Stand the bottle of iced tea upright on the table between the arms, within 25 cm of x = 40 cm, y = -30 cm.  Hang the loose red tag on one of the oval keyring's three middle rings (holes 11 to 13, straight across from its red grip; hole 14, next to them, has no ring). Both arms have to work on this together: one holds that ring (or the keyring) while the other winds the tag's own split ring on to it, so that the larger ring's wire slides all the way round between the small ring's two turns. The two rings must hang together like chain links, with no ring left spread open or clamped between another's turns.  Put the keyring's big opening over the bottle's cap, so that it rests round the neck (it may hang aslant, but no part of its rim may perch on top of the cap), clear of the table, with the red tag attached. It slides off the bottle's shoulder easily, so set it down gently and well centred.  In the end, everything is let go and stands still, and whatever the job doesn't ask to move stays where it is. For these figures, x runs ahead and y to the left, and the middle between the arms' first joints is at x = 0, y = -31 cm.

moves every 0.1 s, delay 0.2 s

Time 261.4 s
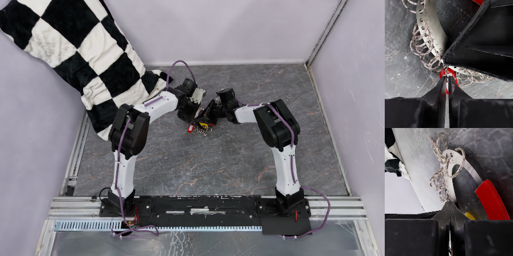C561 R493737393423556531550583475000 L490735387531592522583485447002

R507513510500506495500 L509500497497503499500
R508514510500506495500 L509500497499503498500
R508514510500506495500 L509500498499502497500
R507514510500506495500 L509500498499502497500
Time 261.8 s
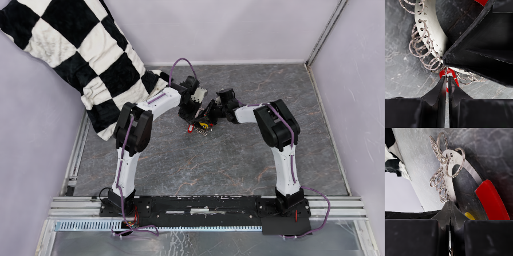C561 R493737393423556531550583475000 L490735387528594518583486446002

R507514510500506495500 L509500498499502497500
R508514510500506495500 L509500498499502497500
R508514510500506495500 L509500498499502497500
R508514510500506495500 L509500498499502497500
R507514510500506495500 L509500498499502497500
R507514510500506495500 L509500498499502497500
R508514510500506495500 L509500498499502497500
R508513510500506495500 L509500498499502497500
R507514510500506495500 L510500497499502497500
R507514510500506495500 L511500496499502497500
R508514510500506495500 L511499496502502496500
R508514510500506495500 L511499496504501494500
R508514510500506495500 L511499496506501493500
R508514510500506495500 L511499496508501491500
R507514510500506495500 L511498496508500491500
R507514510500506495500 L511497497508500491500
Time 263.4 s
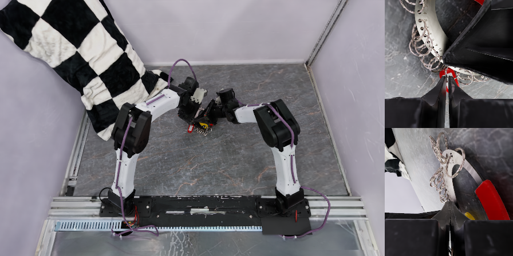C561 R493737393423556531550583475000 L490735387530593521583486446002

R507513510500506495500 L512497497508499491500
R508514510500506495500 L512496497508499490500
R508514510500506495500 L512495497509499490500
R507514510500506495500 L512495497509499489500
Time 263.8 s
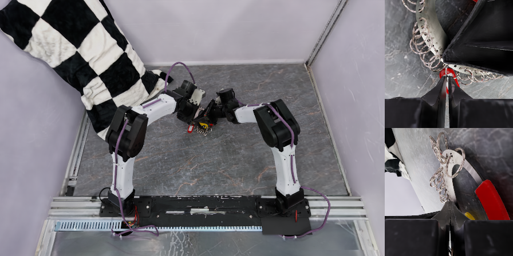C561 R493737393423556531550583475000 L490735387534590529582486445002

R507513510500506495500 L512494498508499490500
R508514510500506495500 L512493498507499490500
R507514510500506495500 L513494498505499492500
R508514510500506495500 L512494498503500493500
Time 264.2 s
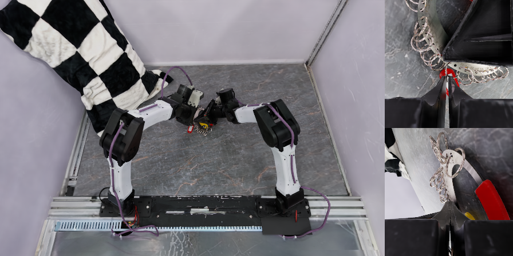C561 R493737393423556531550583475000 L489735386538585536582487445002

R508514510500506495500 L512494498502500494500
R507514510500506495500 L512494498501501494500
R507514510500506495500 L512494498501501494500
R508514510500506495500 L512494498501501494500
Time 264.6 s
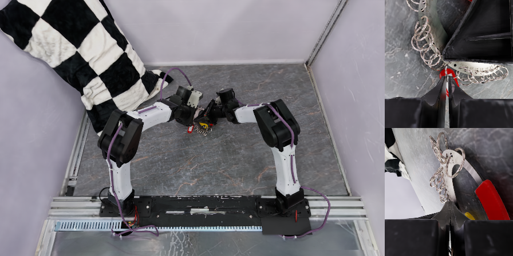C561 R493737393423556531550583475000 L489735386539584538583487446002

R507514510500506495500 L512494498501501494500
R507514510500506495500 L512494498501501494500
R507513510500506495500 L512494498501501494500
R508514510500506495500 L512494498501501494500
R508514510500506495500 L512494498501501494500
R507514510500506495500 L512494498501501494500
R507514510500506495500 L512494498501501494500
R508514510500506495500 L512494497501501494500
R507514510500506495500 L511494496501501494500
R508514510500506495500 L510494495501501495500
R507514510500506495500 L509493494501501495500
R507514510500506495500 L508493493501501495500
R507514510500506495500 L508493491501501495500
R508514510500506495500 L507493491500501495500
R508514510500506495500 L507492491500501495500
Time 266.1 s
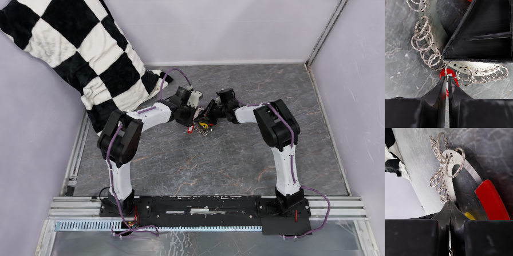C561 R493737393423556531550583475000 L489735386539583539583487445002

R507514510500506495500 L507492491500501495500
R507514510500506495500 L507492491499501496500
R508514510500506495500 L507492491499501496500
R507513510500506495500 L508492492499501496500
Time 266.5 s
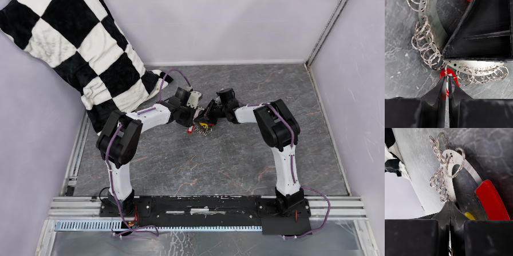C561 R493737393423556531550583475000 L489735386540582541583487445002

R507514510500506495500 L508492492499501496500
R508514510500506495500 L508492492499501496500
R508513510500506495500 L508492492499501496500
R507514510500506495500 L508492492499501496500
R507514510500506495500 L508492492499501496500
R508514510500506495500 L508492492499501496500
R508514510500506495500 L508492492499501496500
R508514510500506495500 L508492492499501496500
R507514510500506495500 L508492492499501496500
R507514510500506495500 L508493491496501498500
R507514510500506495500 L508494492494502499500
R507513510500506495500 L508495491490502502500
R508514510500506495500 L508497493488503503500
R508514511500506495500 L508498493487504504500
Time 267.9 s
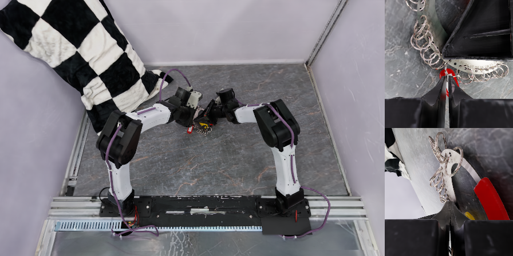C561 R493737393423556530550583475000 L489735385539584539583487446002

R508514511500506495500 L508500492487504504500
R508514511500506495500 L508501491487505504500
R508513511500506495500 L508501491487505505500
R508513511500506495500 L508501491486505505500
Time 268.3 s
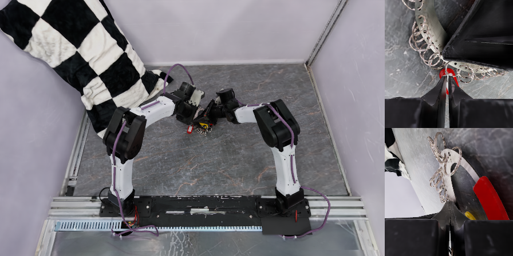C561 R493737393423556530550583475000 L489735386533590529583487447002

R508513511500506495500 L507501491486505505500
R508513511501506495500 L508501490487505504500
R508513511501506495500 L508501488489505502500
R508513511501506495500 L509501487492504500500
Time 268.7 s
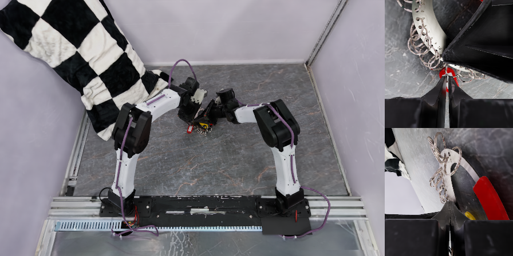C561 R493737393423556530550583475000 L489735386526595518583487446002

R508514511500506495500 L510501487494504499500
R508514511500506495500 L510500487495504498500
R508514511500506495500 L510500487495503498500
R508514511500506495500 L510500487495503498500
